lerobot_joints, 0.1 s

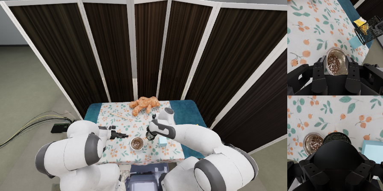R joints 31 -24 -16 -163 15 143 -45, 343 -108 191, 0 27 -96, 8 -96 -27, 82. L joints 8 -10 1 -166 -78 124 57, 333 141 147, 20 -80 -57, -53 -58 62, 40. Camera -120 -7 1131, 70 -2 -71, -2 -100 1
{"right_j1.pos": 30.7, "right_j2.pos": -24.2, "right_j3.pos": -15.6, "right_j4.pos": -162.6, "right_j5.pos": 14.9, "right_j6.pos": 142.7, "right_j7.pos": -44.8, "right_grip.pos": 96, "left_j1.pos": 8.2, "left_j2.pos": -10.2, "left_j3.pos": 0.9, "left_j4.pos": -166.4, "left_j5.pos": -78.4, "left_j6.pos": 123.7, "left_j7.pos": 56.9, "left_grip.pos": 47}

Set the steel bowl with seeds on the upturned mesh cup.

{"right_j1.pos": 24.0, "right_j2.pos": -26.0, "right_j3.pos": -4.7, "right_j4.pos": -164.6, "right_j5.pos": 2.5, "right_j6.pos": 139.8, "right_j7.pos": -28.4, "right_grip.pos": 49, "left_j1.pos": 6.1, "left_j2.pos": -15.8, "left_j3.pos": -4.2, "left_j4.pos": -170.3, "left_j5.pos": -76.6, "left_j6.pos": 132.6, "left_j7.pos": 38.0, "left_grip.pos": 47}
